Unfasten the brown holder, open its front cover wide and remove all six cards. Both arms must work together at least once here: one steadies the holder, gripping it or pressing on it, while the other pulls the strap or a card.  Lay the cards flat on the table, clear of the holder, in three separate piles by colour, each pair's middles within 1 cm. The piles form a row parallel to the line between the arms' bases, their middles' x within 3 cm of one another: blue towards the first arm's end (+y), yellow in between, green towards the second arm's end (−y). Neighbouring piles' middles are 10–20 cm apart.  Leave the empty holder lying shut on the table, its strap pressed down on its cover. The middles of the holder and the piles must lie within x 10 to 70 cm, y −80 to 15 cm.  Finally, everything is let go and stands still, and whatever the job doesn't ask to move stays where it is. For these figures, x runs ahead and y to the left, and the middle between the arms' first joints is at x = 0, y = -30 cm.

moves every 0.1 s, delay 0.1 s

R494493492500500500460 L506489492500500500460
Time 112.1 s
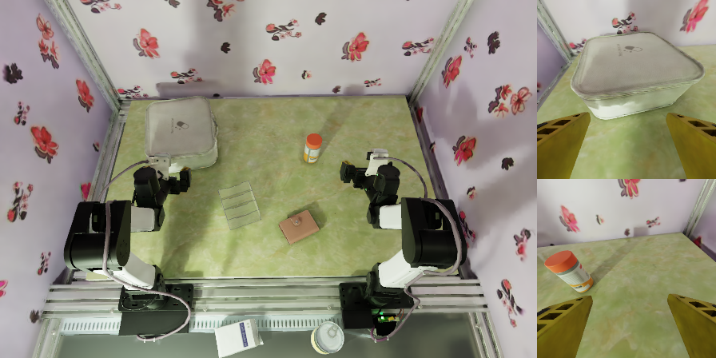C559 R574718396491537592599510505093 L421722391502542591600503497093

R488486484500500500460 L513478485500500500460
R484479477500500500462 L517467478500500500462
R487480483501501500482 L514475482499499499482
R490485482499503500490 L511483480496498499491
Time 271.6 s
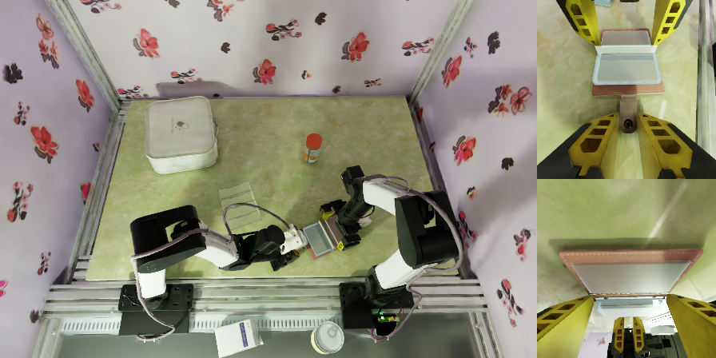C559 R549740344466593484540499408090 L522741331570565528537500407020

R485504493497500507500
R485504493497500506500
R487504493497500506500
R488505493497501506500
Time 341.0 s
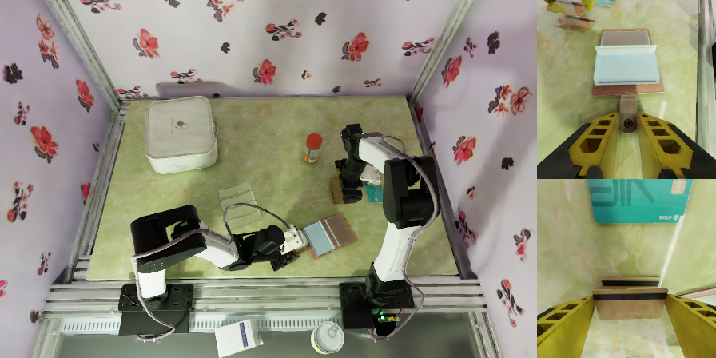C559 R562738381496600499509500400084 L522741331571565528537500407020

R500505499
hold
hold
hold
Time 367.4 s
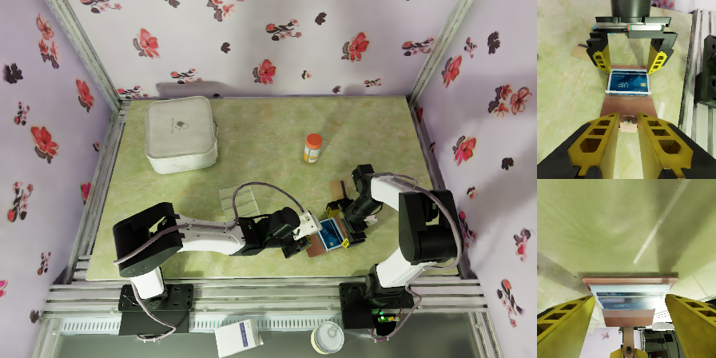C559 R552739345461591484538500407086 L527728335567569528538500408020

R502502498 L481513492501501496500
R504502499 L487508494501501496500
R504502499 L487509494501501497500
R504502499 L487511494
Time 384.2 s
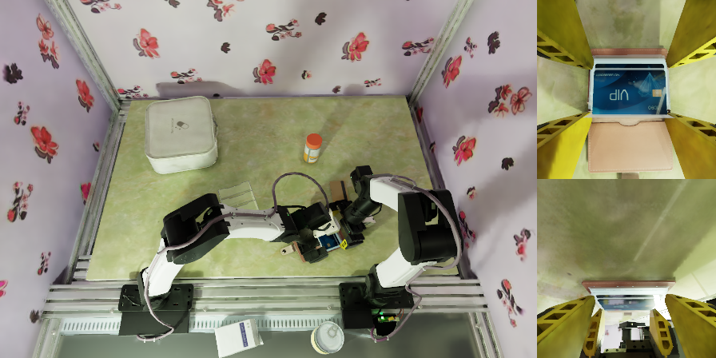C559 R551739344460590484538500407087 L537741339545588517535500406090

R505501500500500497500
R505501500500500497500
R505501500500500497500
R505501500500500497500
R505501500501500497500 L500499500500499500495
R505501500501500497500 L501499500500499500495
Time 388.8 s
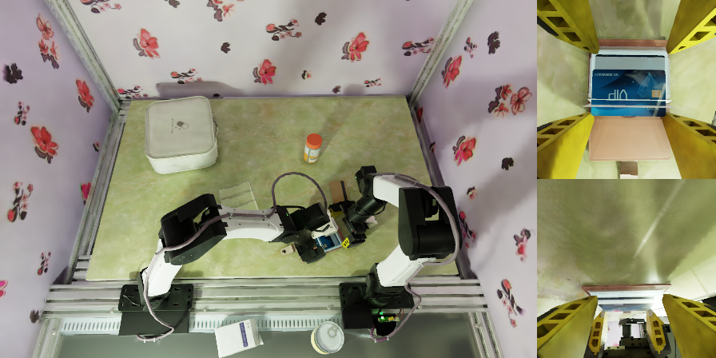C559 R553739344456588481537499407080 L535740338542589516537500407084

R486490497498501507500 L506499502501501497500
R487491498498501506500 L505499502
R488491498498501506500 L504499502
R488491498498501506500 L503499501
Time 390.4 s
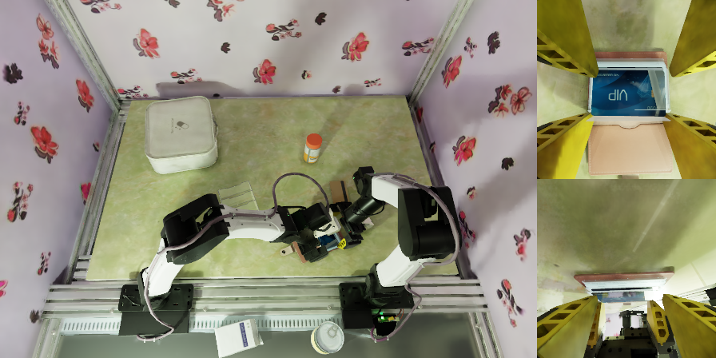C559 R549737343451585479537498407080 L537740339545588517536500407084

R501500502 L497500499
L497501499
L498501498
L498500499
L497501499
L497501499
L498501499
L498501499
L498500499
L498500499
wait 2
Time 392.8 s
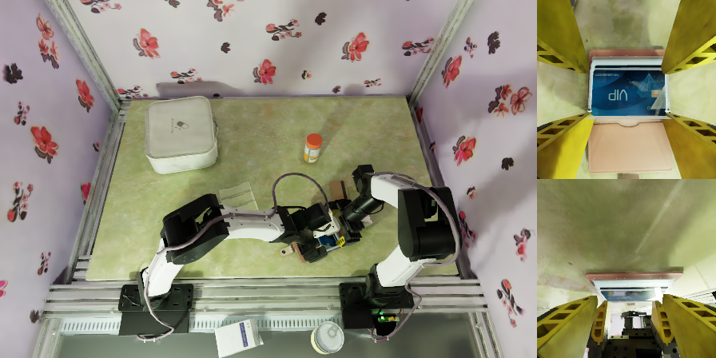C559 R548737345451585482536502407080 L536740338544588517536500407084

R500509494
R500509493497499500500
R500509493497499500500
R500509493497499499500
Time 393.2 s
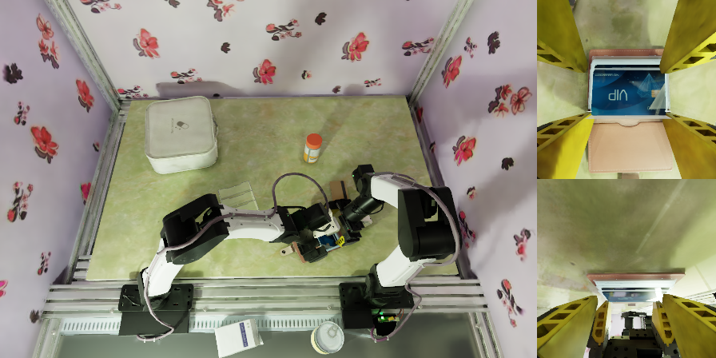C559 R548737345451585482536502407080 L536740338544588517536500407084

R499507494
R499505497
R500504497
R500504497
R500504497
R501504498
R502503499
R503503499
R504503500
R504503500 L499500500
R504503499 L498500500
R503502499 L497500499
R503502499 L496500498
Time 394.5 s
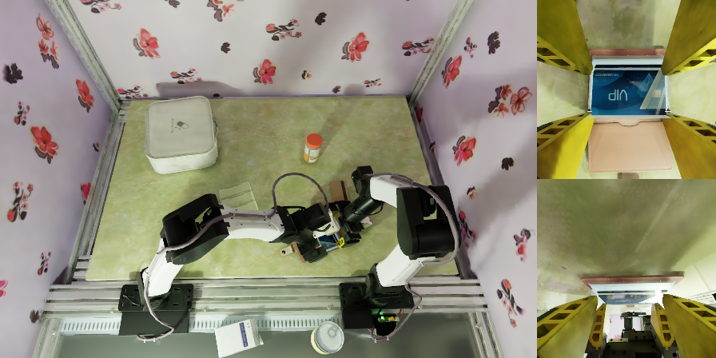C559 R548738344451585481536500407080 L536740338544588517536500407084

R503502499 L495500498
R503502500 L495500498
R504502500 L495500499
R504502500 L496500499
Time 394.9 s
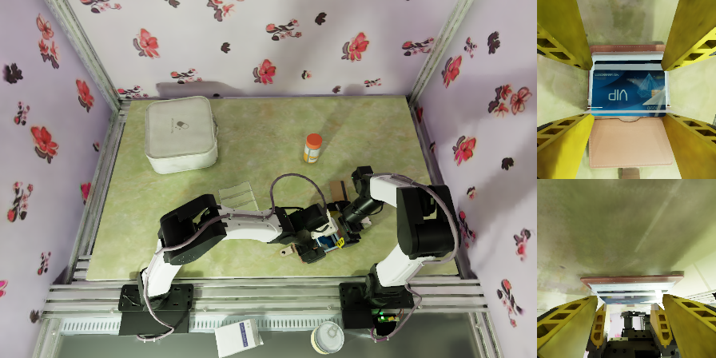C559 R548738344450585481536500407080 L534740337544588517536500407084

R504502500 L498500499
R504502500
R504502500
R504502500
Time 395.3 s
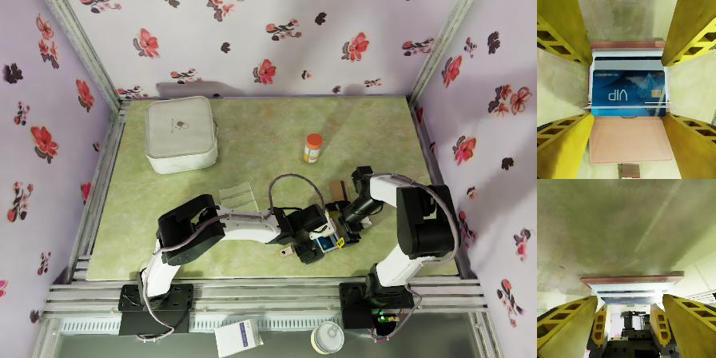C559 R548738344450584481536500407080 L534740337544588517536500407084

R504502500
R504502500
R504502500
R504502500
R504502500 L501500501500499500514
R504502500 L501500501500499500507
R504502500
R504502500
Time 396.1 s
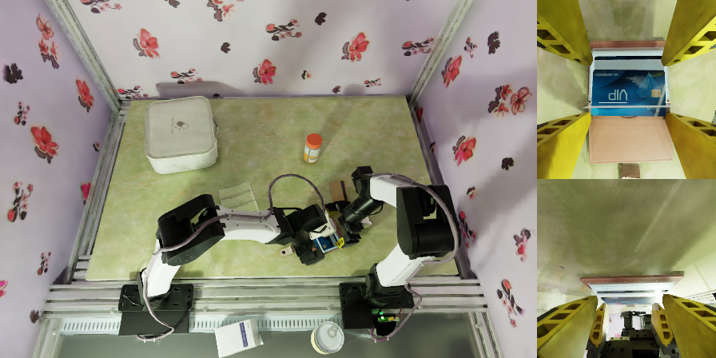C559 R548738344450584481536500407080 L534740337544588517536500407091

R504502500
R504502500
R504502500
R504502500
R504502500 L502499501
R504502500 L504499501
R504502500 L505499502
R504502500 L507498502
R504502500 L509498503
R504502500 L510498503
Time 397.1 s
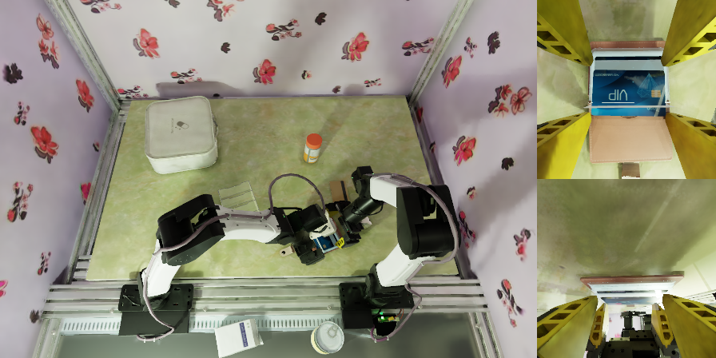C559 R548738344450584481536500407080 L534739337544588517537500407091

R504502500 L507501502
R504502500 L504504501
R504502500 L502507500
R504502500 L502507500
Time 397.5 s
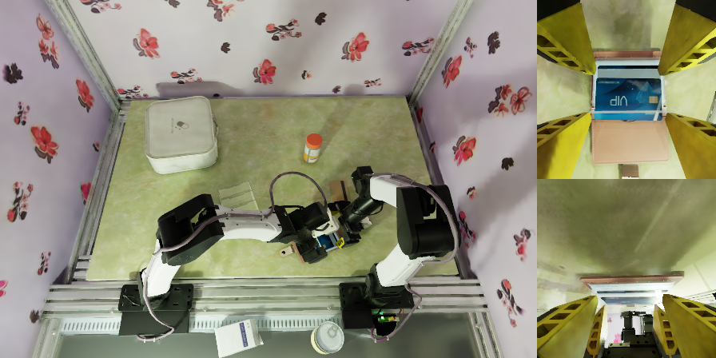C559 R548738344450584481536500407080 L535738338545588517537500407091

R504502500 L503506500
R504502500 L503507500
R504502500 L502506500
R504502500 L501505500
R504502500 L500503500
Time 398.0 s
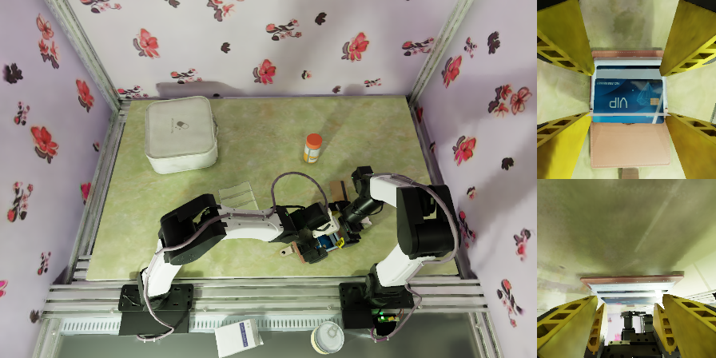C559 R548738344450584481536500407080 L536739338544588517537499407091

R504502500
R504502500
R504502500
R504502500 L501500500501500500495
R504502500 L501500500501500500495
R504502500 L501500500500500500494
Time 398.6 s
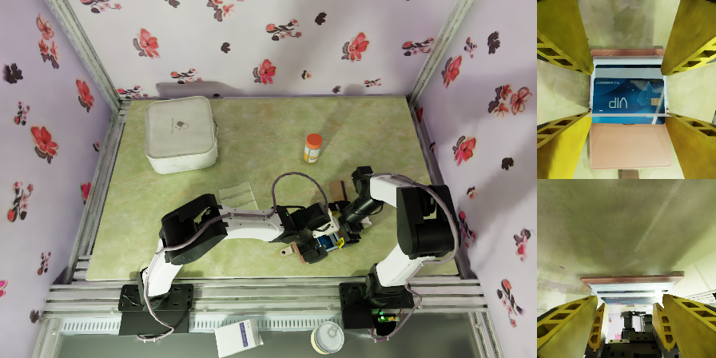C559 R548738344450584481536500407080 L536740338544588517537499407087

R504502500 L501500500500500500494
R504502500 L500499500500500500494
R504502500 L500499500501500499494
R504502500 L501499500501500499495
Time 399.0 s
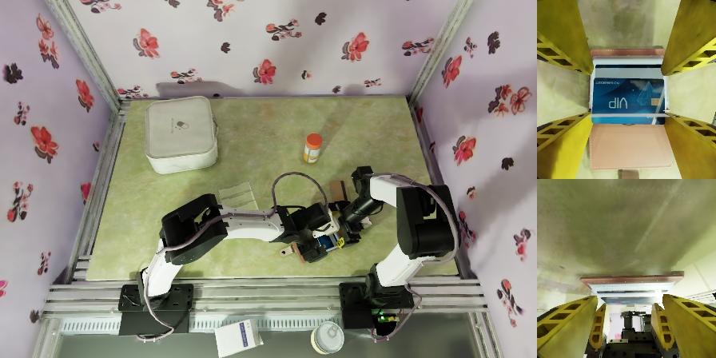C559 R548738344450584481536500407080 L536740338544588517537499407084

R504502500 L500499500501500499507
R504502500
R504502500
R504502500
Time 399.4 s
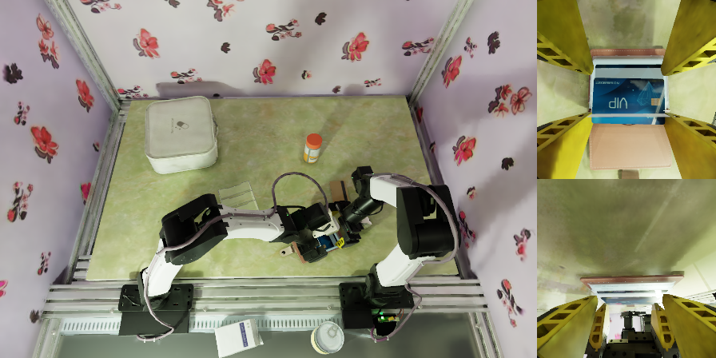C559 R548738344450584481536500407080 L536740338544588517537499407084

R504502500
R504502500
R504502500
R504502500
R504502500
R504502500 L498500499
R504502500 L495500498
R504502500 L493499497
R504502500 L491499496
R504502500 L486499495
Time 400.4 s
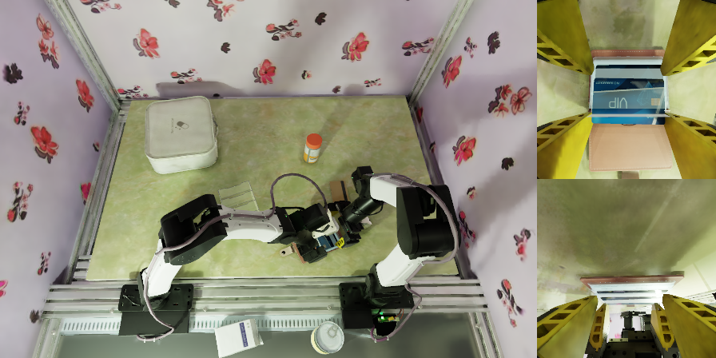C559 R548738344450584481536500407080 L536740338546587518537500407084

R504502500 L482499493
R504502500 L479499492499500503500
R505502500 L478498491498500504500
R505502500 L479498492498500504500
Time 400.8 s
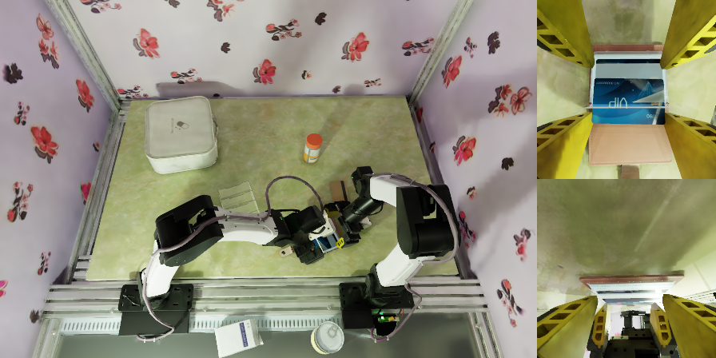C559 R548738344450584480536500407080 L533740337547586519537500407084

R505502500 L480498492498500503500
R505502501 L481498493498501503500
R505502501 L482498493499501503500
R504502501 L483498494499501503500
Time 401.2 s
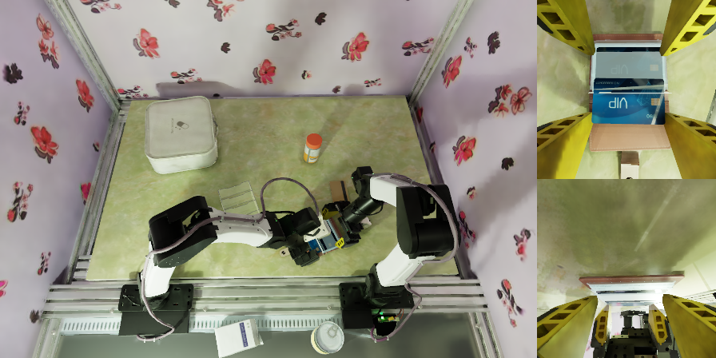C559 R548738344449584480537500407080 L530740335546587518537500407084

R504502501 L483497493499501503500
R504502501 L486497495499501503500
R505502501 L488497496
R504502501 L491497497
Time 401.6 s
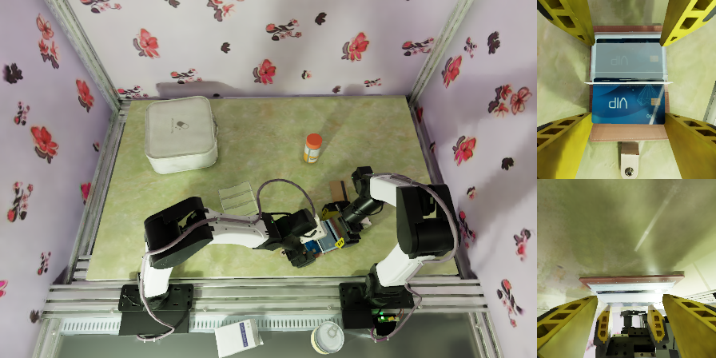C559 R548738344449584480537500407080 L528740335546587518537500407084

R504502501 L491497497
R504502501 L491497497
R505502501 L491497497
R505502501 L492497497
R504502501 L495497498
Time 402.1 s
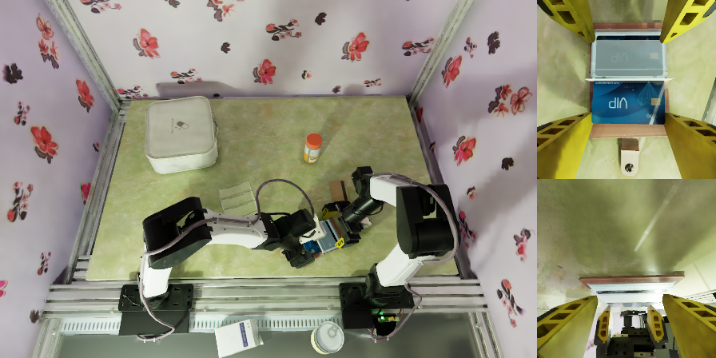C559 R548738344449584480537500407080 L526740334545588518537500407084

R504502501 L497498499
R504502501
R505502501
R504502501
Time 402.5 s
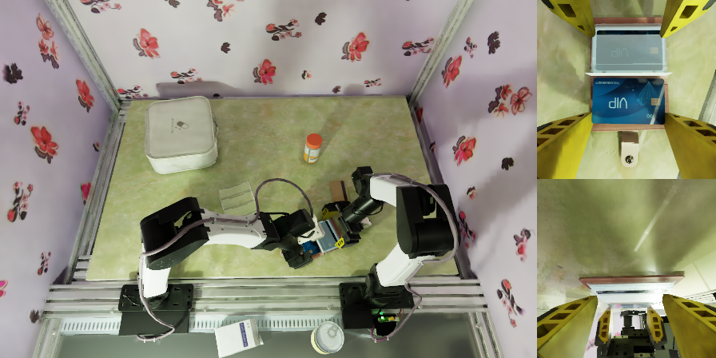C559 R548738344449584480537500407080 L525739334543588517537500407084

R504502501
R505502501
R505502501 L499493500
R504502501 L498487500
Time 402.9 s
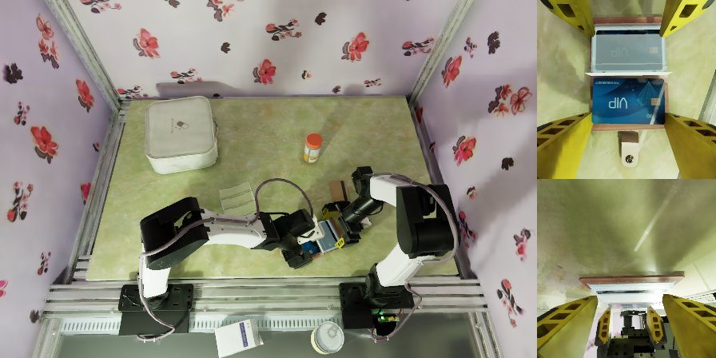C559 R548738344449584480537500407080 L525739334543588517537500407084

R504502501 L496482506
R504502501 L494480513499502500500
R505502501 L496486526499505502500
R504502501 L499490539499507502500
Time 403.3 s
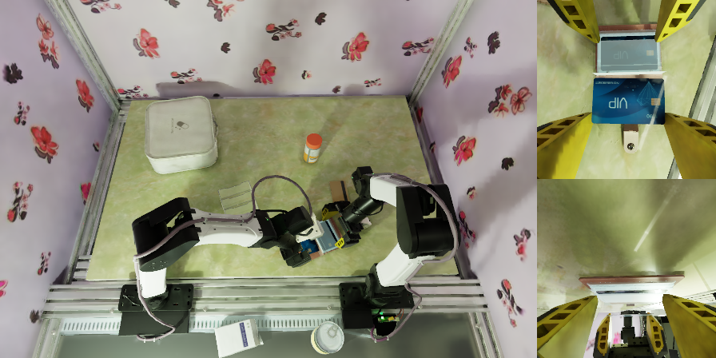C559 R548738344449584480537500407080 L522735335543589517535501406084

R504502501 L504492536499507500500
R504502501 L505499535498509500500
R505502501 L503509533496511503500
R504502501 L502512527496510503500
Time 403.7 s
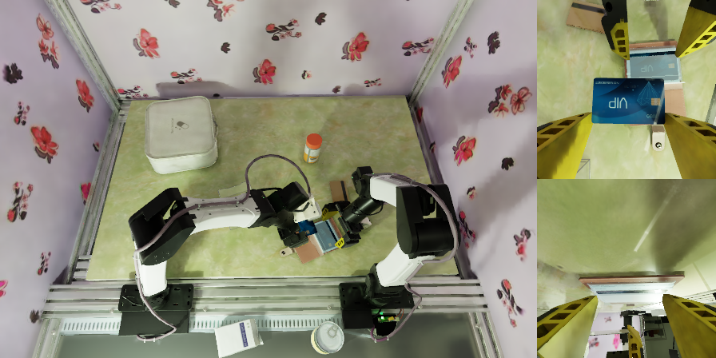C559 R548738344449584480537500407080 L523730348545588516530502405084

R504502501 L502510532496510502500
R504502501 L502508533496511501500
R504502501 L505508529496510500500
R504502501 L502509533497510499500
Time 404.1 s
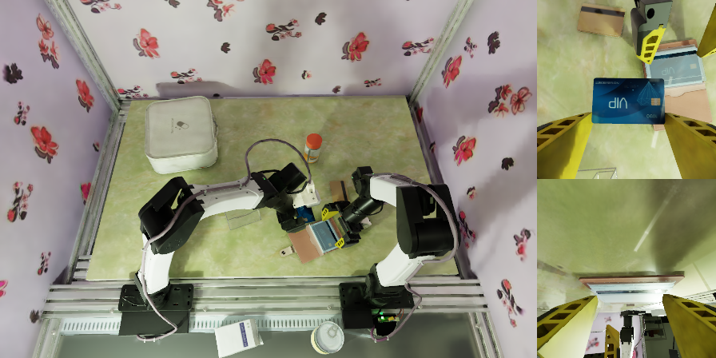C559 R548738344449584480537500407080 L522729360545588513523503403084

R505502501 L501510533496511499500
R504502501 L503510528496510499500
R504502500 L503510528496509499500
R504502501 L502511523496509499500
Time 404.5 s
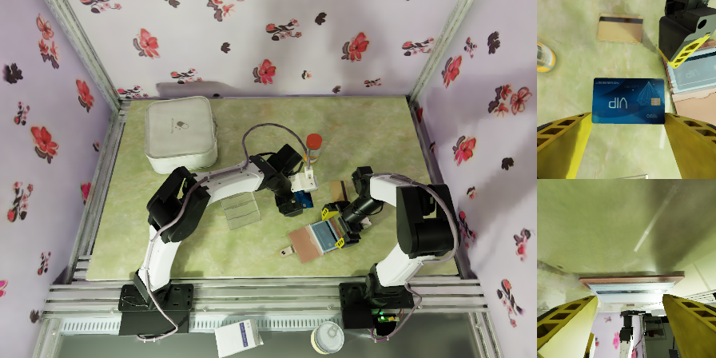C559 R548738344449584480537500407080 L522729369547588511517503402084

R505502501 L504512521496508499500
R504502501 L502513518495507499500
R504502501 L503517513495505499500
R505502501 L504520509495504499500
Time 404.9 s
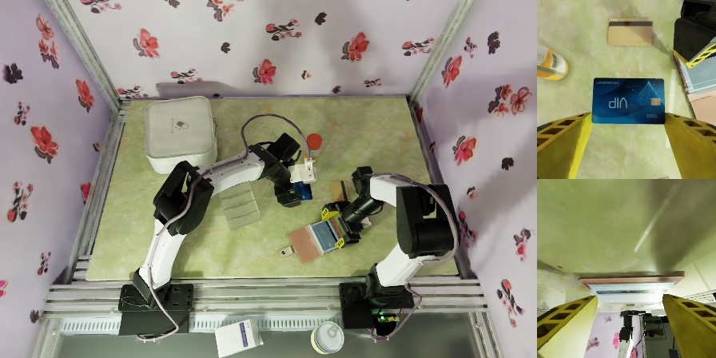C559 R548738344449584480537500407080 L522729377548587508510504401084

R504502501 L505521506495503499500
R504502501 L505520505495502499500
R504502501 L506518506496501499500
R505502501 L506518506496500499500
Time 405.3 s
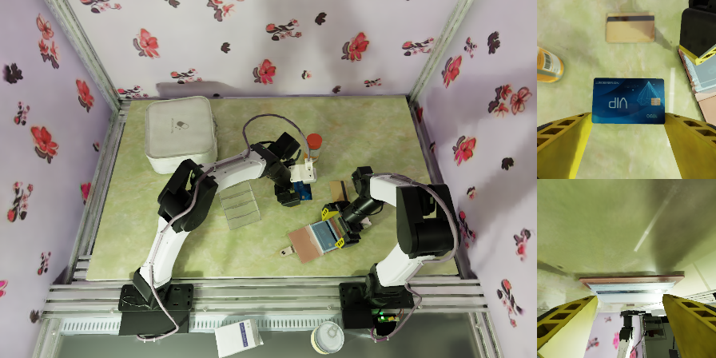C559 R548738344449584480537500407080 L523732377548588506508503400084

R504502501 L507519507496500498500
R504502501 L507518507496500498500
R505502501 L506515507497500498500
R505502501 L507511507497500497500
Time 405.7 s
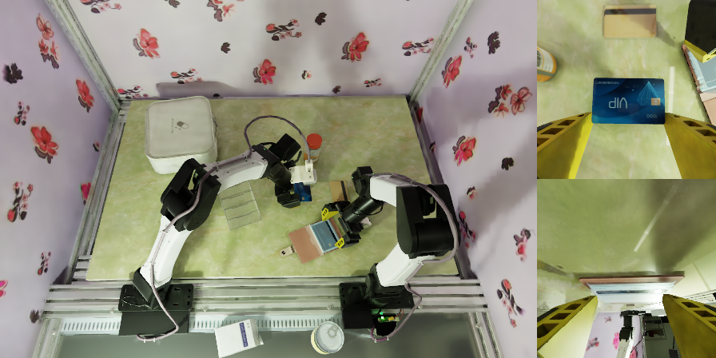C559 R548738344449584480537500407080 L523735377547588505508501400084

R504502501 L507509507498500497500
R504502501 L507509507498500497500
R504502501 L507509507498500497500
R504502501 L505509506498500498500
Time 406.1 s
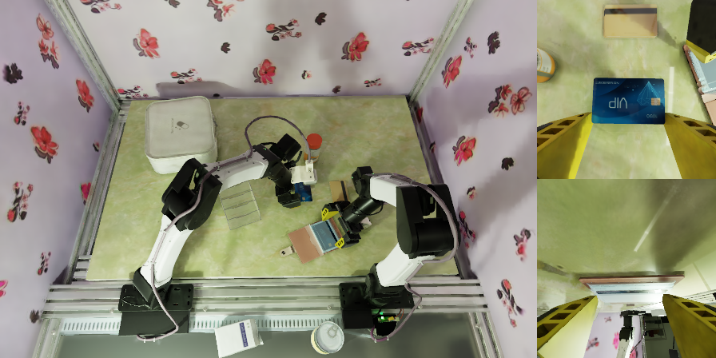C559 R548738344449584480537500407080 L524736378547588504508500400084

R505502501 L503506505
R504502501 L502501503
R504502501 L502498502
R504502501 L502498500
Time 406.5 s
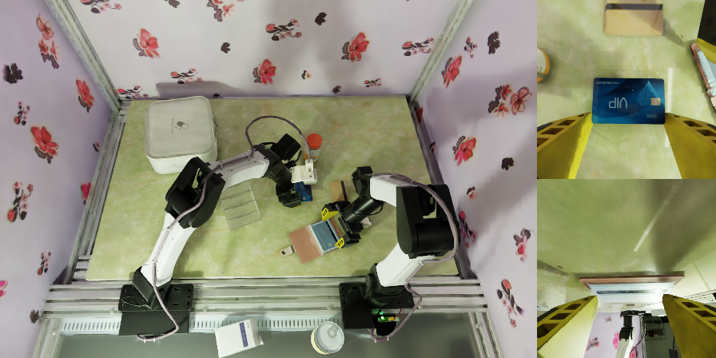C559 R548738344449584480537500407080 L524738379548587503508499400084

R504502501
R504502501
R504502501
R504502501 L500501500
R505502501 L500503499
R504502501 L501505499
R504502501 L500507499
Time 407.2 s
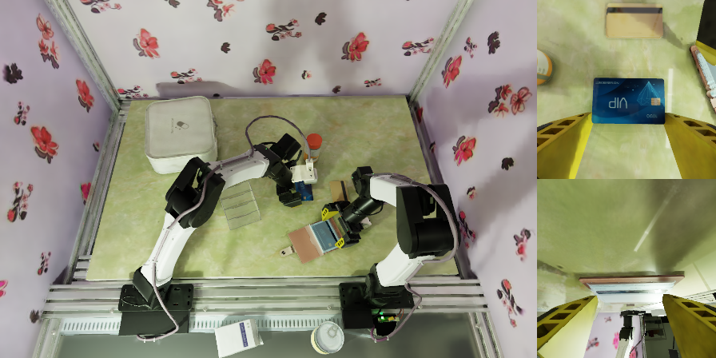C559 R548738344449584480537500407080 L525737380549587503508499400084

R504502501 L500509498
R504502501 L499511496
R504502501 L498513496
R504502501 L498514495
